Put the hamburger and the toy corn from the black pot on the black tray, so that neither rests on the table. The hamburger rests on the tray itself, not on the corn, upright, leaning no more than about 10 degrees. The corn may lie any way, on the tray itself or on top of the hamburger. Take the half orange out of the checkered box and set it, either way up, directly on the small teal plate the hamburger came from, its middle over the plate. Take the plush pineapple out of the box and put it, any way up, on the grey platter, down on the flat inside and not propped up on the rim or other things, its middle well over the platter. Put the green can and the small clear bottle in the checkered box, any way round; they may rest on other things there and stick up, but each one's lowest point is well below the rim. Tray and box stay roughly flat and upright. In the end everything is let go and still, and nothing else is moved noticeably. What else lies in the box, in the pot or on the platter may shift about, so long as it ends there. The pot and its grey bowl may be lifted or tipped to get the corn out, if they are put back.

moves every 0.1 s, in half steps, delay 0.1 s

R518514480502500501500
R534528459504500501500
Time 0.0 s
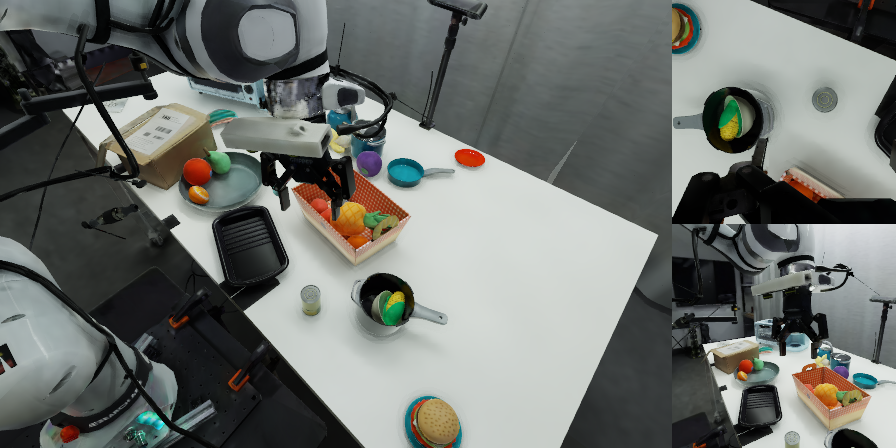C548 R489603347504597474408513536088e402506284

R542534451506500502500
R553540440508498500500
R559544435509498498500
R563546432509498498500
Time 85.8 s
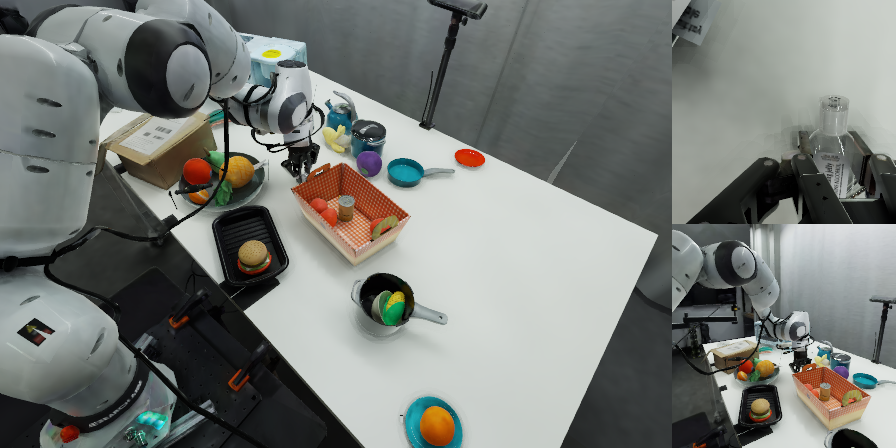C548 R474672450500600500568500573032e435543358

R499496498
R499496496
R499496496
R499496498
R499466498
R499436496
R499398496
R498368491
R495390486
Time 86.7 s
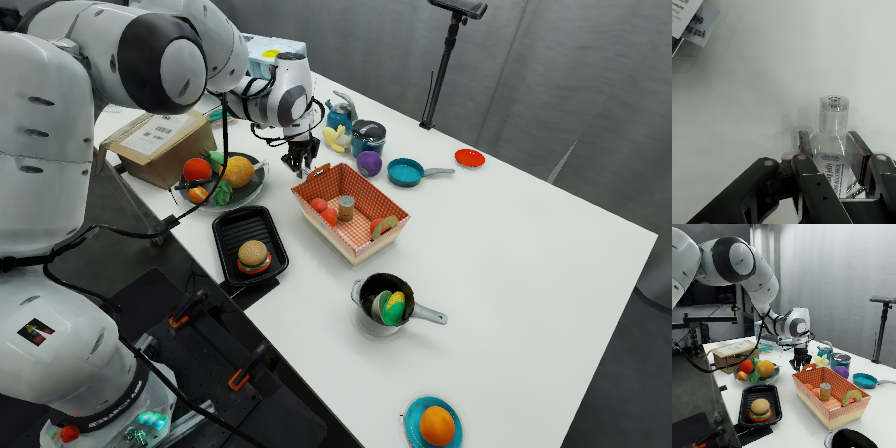C548 R475666451500600501568499573032e434540356

R494426484
R492466481
R493494480
R493504480
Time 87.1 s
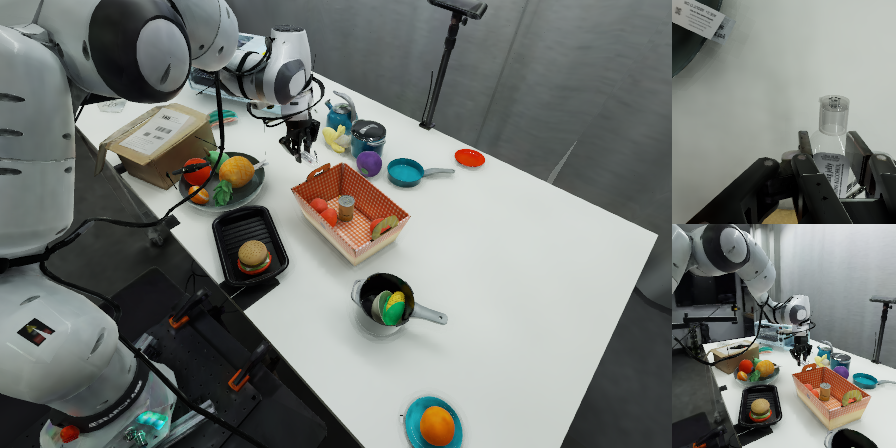C548 R475654452501600502568498573032e433535352

R494502484
R496496491
R497492495
R499490498
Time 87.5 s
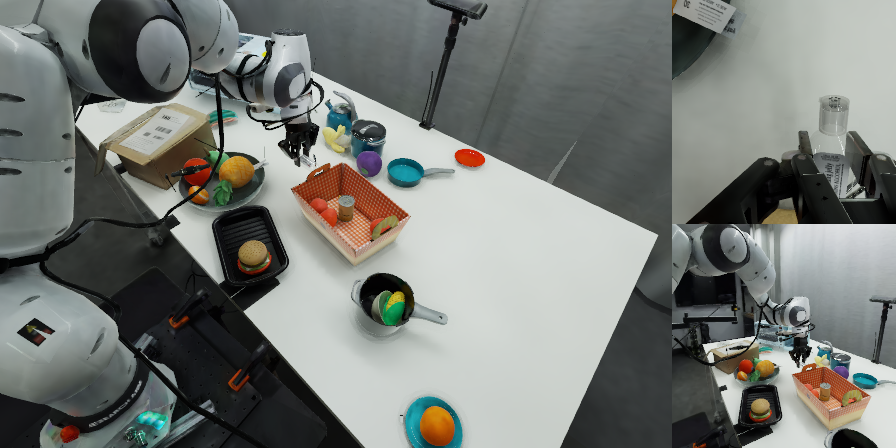C548 R475656450500600500568500573032e433535352

R499492498
R498494499
hold
hold
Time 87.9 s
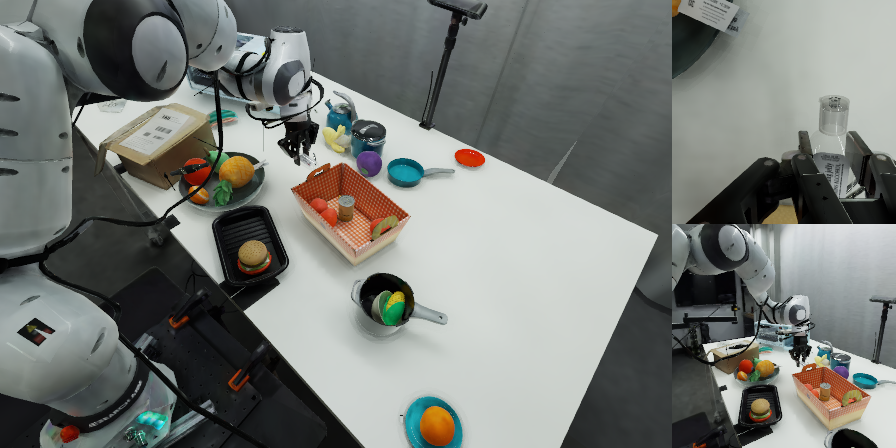C548 R475654450500600500568500573032e432534352

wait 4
R502472501499488502490
R503444497499474502490
R509410488500460500490
R518386480500454500490
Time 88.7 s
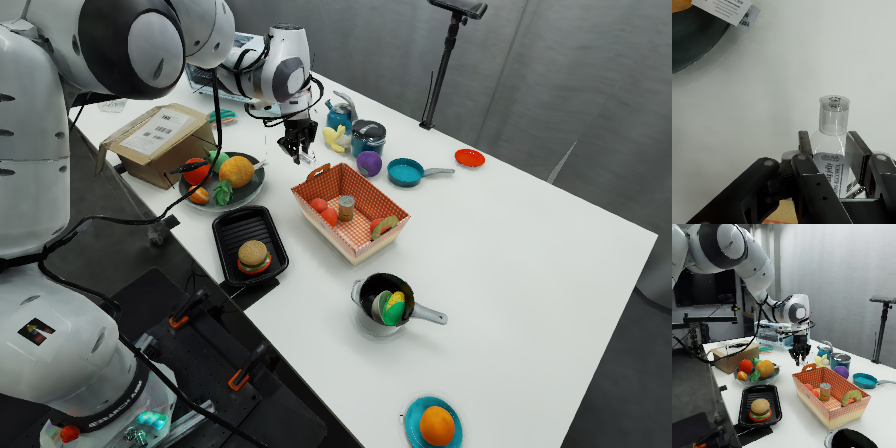C548 R474651449500600499562501578032e432532350

R529380462502448501490
R537386448500446500490
R546404429500444500490
R549418416500444500490
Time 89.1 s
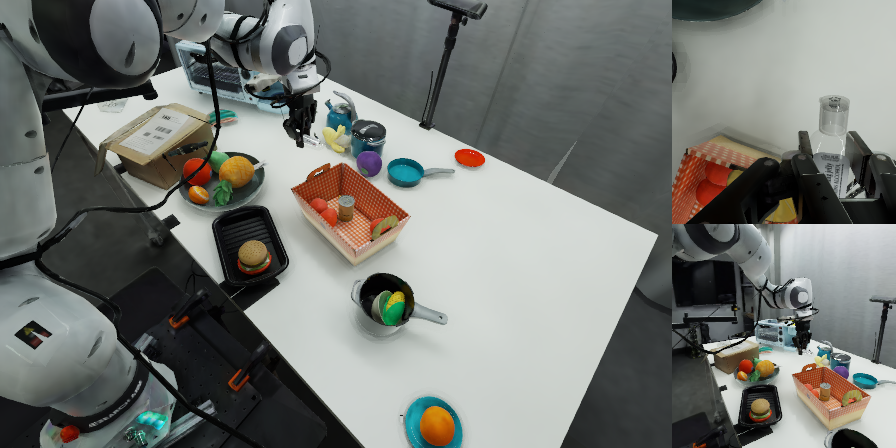C548 R478634445499600500541500591032e431525343

R550440412500446500490
R549456409498450499490
R536470425498460499490
R536482427501460498490
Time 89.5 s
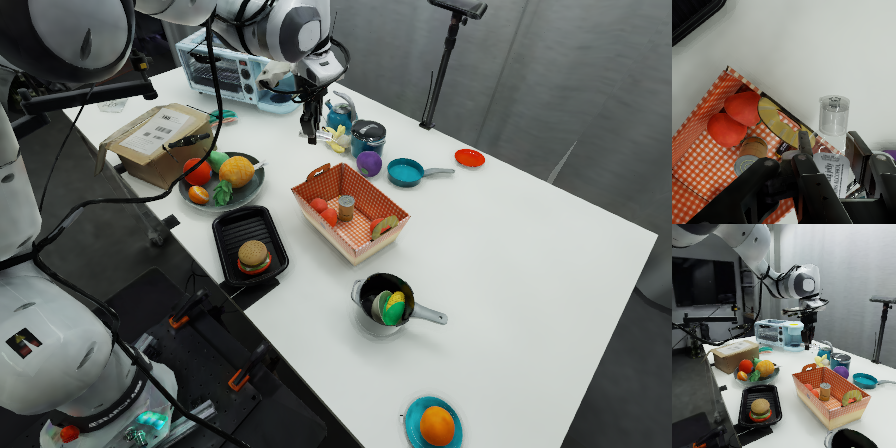C548 R487624433499600500516500599032e431519334

R536490425501458498490
R534494433501462498490
R541500430502462499490
R546506429503460497490
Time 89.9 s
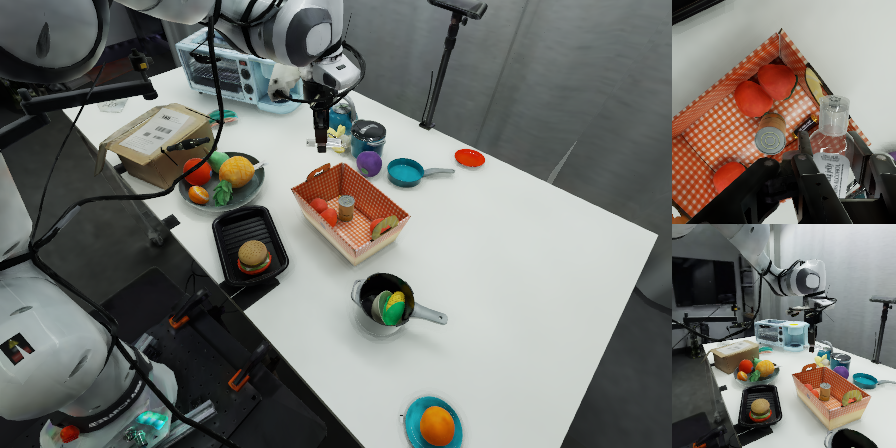C548 R492623422498600498496502600032e431516328

R543510439503464497490
R545520438505462497490
R545526438505460497490
R541526445505464497490
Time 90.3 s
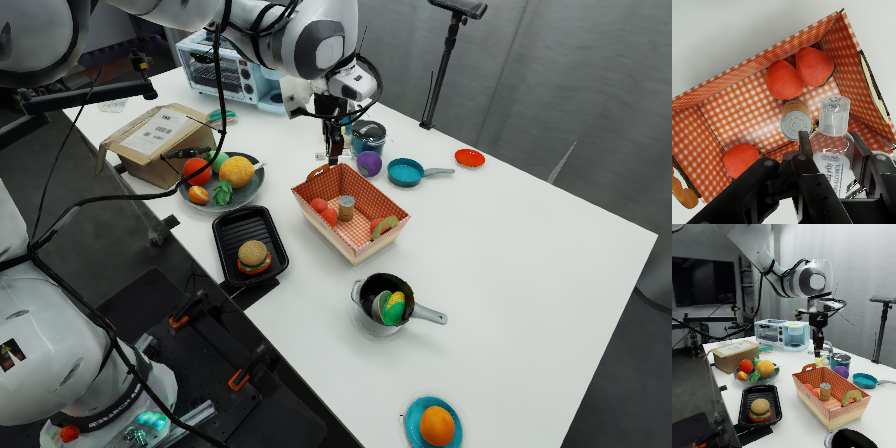C548 R498625412498600498477502597032e431514324

R543536445505464497490
R543544445505460495490
R539542454505464495490
R536552456505462497490
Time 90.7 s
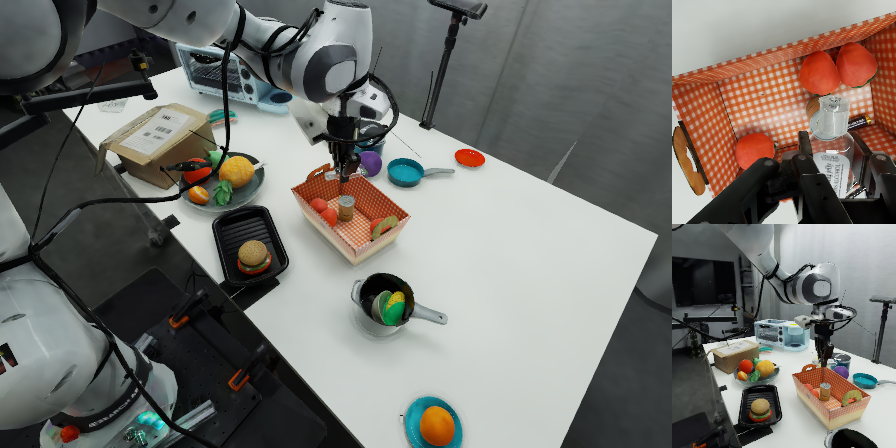C548 R504630402498600498459501591032e433514322

R535560460503460497490
R533558469503464497490
R533572476503464497490
R534584482505460497490
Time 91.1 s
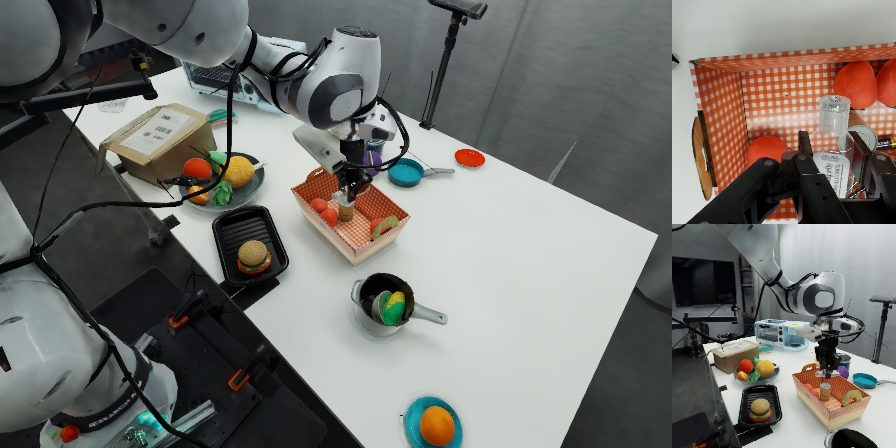C548 R507638395497600498443500582032e435514321

R532580488505464497490
R528588495503464497490
R524592502503462497490
R521584508503464497490
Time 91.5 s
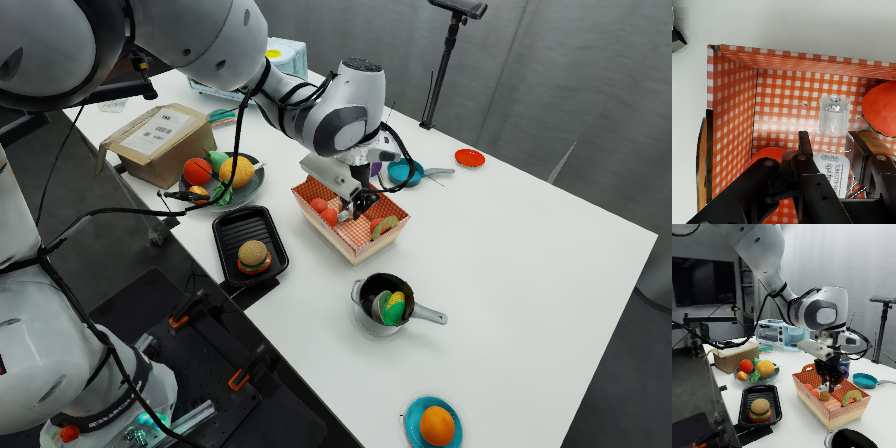C548 R509649391498600498429500570032e439517324

R518580511503476497490
R517570513503486495490
R517560515503492495490
R517552515503494495490
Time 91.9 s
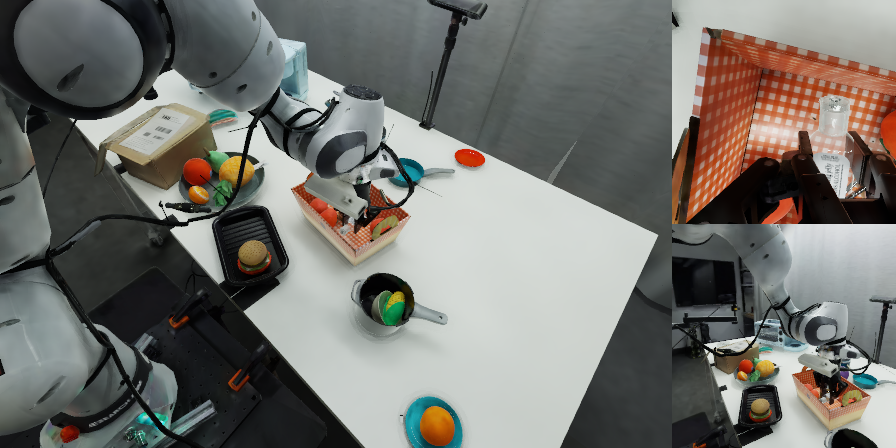C548 R509660390497600498422499562032e443521327

R517542515503496495490
R517536515503496495490
R517532515503496497490
R517528515503496497490
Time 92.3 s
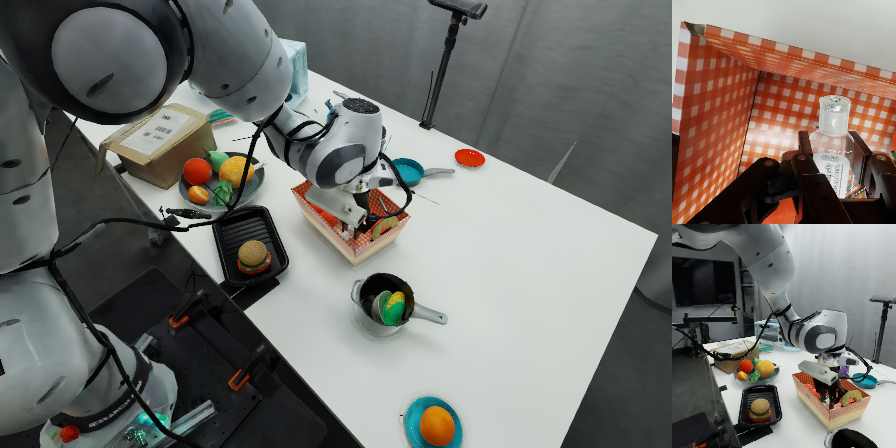C548 R509665390498600498421499562032e446523329

R517528515503496497490
R518528517503498495490
R518524517503498495490
R518520517503498495490
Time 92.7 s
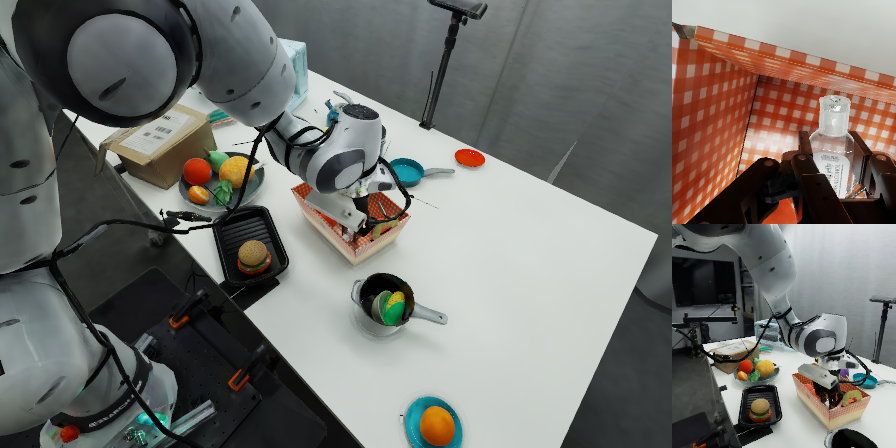C548 R509668390497600498421499561032e447524330

R518514517
R518510517
R518508517
R518508517
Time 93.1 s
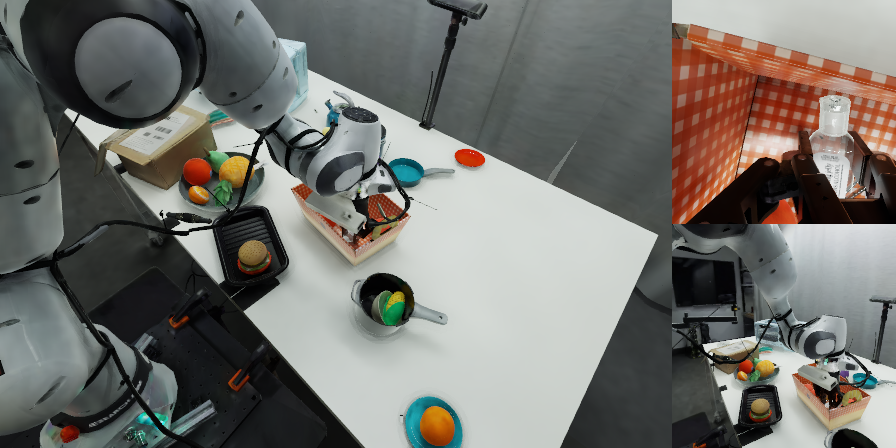C548 R509669390498600498421499561032e447525331

R515508514
R513508512
R509506506
R505502505
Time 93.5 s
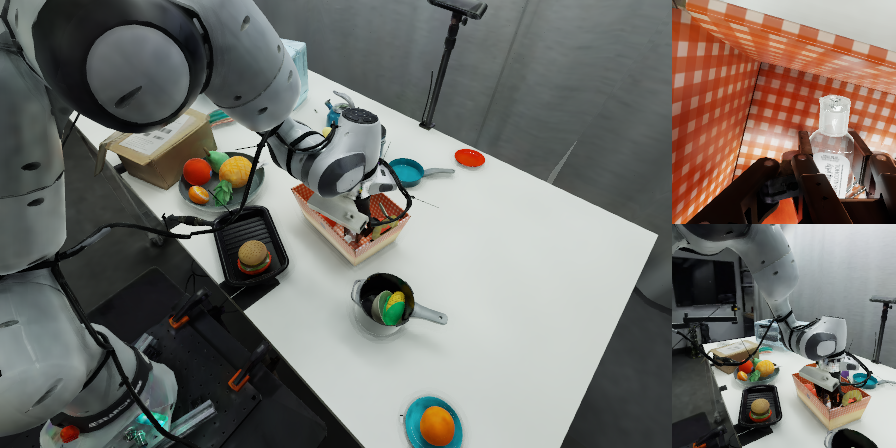C548 R511670391499600500420500560032e448526331

hold
hold
hold
R497498497
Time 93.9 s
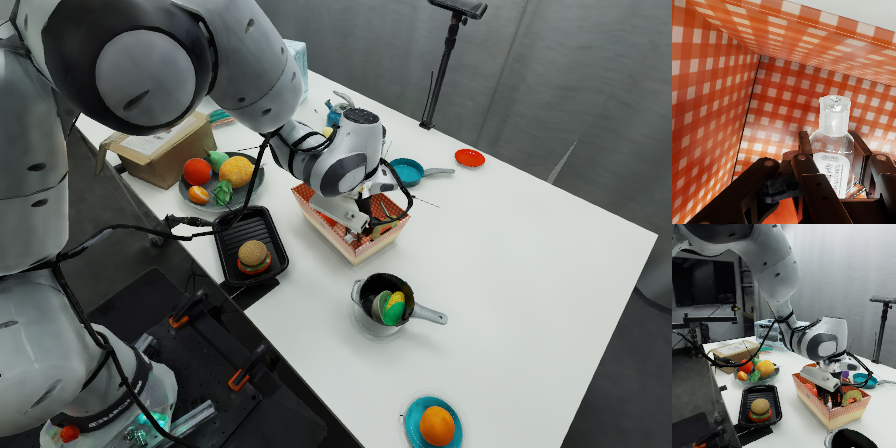C548 R511670392500600500420500561032e449526331

R497498497
R497498495
R497498495
R497498495
R497498497
R497498497
R497498497499500502514
R497498495499500502513
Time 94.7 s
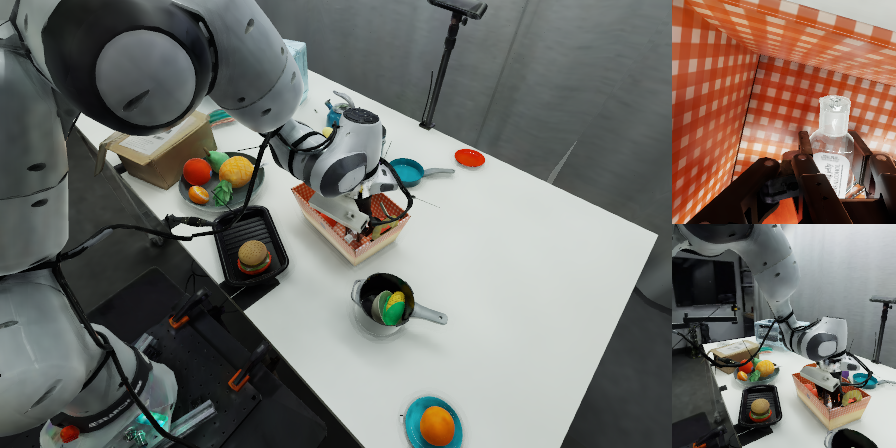C548 R511670392500600500421500561031e449526331

R497498497499500502513
R497498497499500502507
R497498497
R499498498
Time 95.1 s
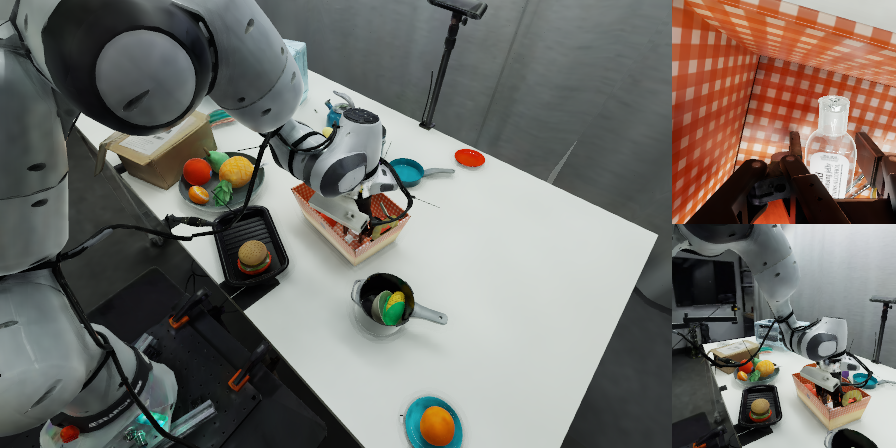C548 R511670392500600500421500561044e449526331

hold
hold
hold
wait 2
R499460502
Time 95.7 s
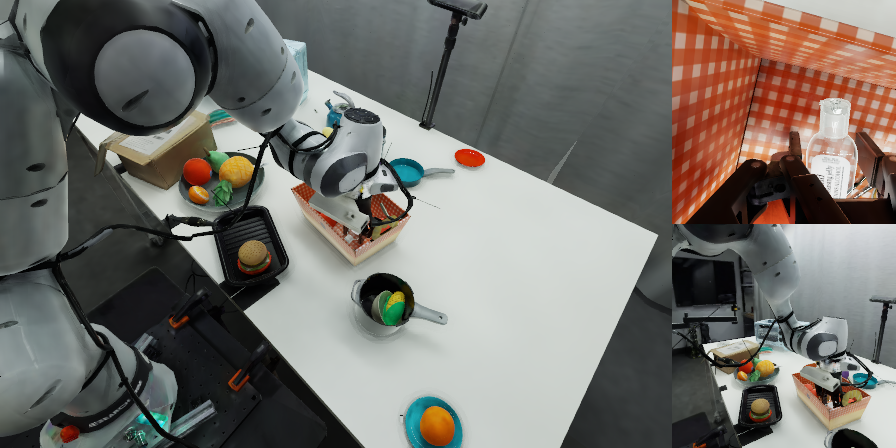C548 R511670392499600499421500561045e449526331

R499422502
R500376500
R500346500502498499500
R503332488505496497500
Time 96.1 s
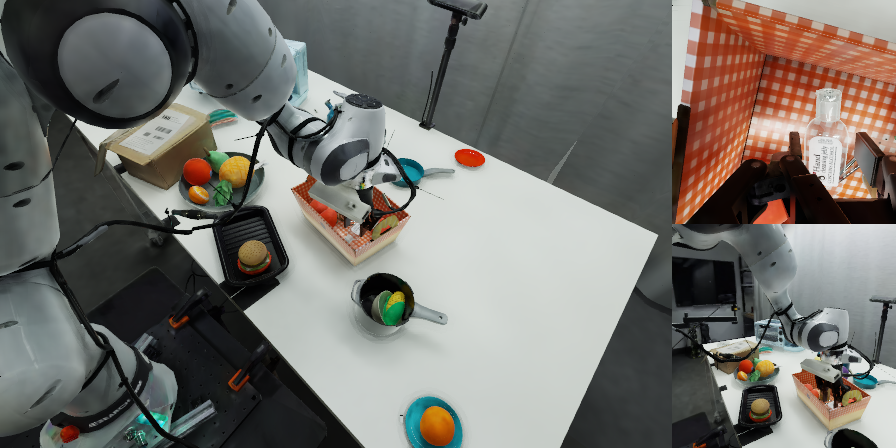C548 R512663392499600499421500561045e446523329

R504334476505494497500
R516358440507494498488
R525384412507494498488
R530430394507494498490
